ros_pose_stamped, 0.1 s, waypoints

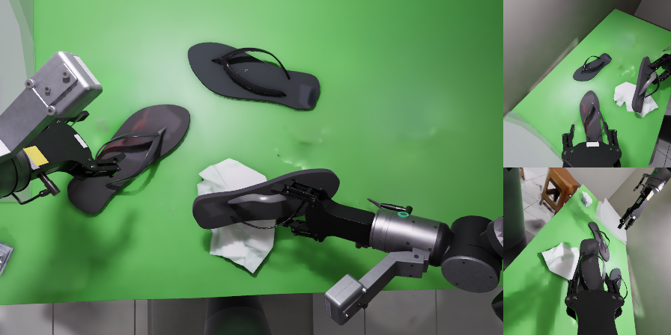R 254 -69 112, 21 80 -57, 79 20 57, 59. L 357 199 151, 28 -36 -89, -79 -62 0, 70. Camera 302 32 689, 2 -9 -100, -1 -100 9
right_pose: {position: {x: 0.2542, y: -0.0693, z: 0.1119}, orientation: {x: -0.445, y: -0.765, z: -0.447, w: 0.126}}
right_gripper: {position: 0.0593}
left_pose: {position: {x: 0.3569, y: 0.1990, z: 0.1506}, orientation: {x: 0.874, y: -0.426, z: 0.212, w: 0.102}}
left_gripper: {position: 0.0704}

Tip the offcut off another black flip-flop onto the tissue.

right_pose: {position: {x: 0.2924, y: -0.1442, z: 0.1007}, orientation: {x: -0.570, y: -0.705, z: -0.376, w: 0.194}}
right_gripper: {position: 0.0188}
left_pose: {position: {x: 0.3571, y: 0.1991, z: 0.1507}, orientation: {x: 0.873, y: -0.427, z: 0.212, w: 0.104}}
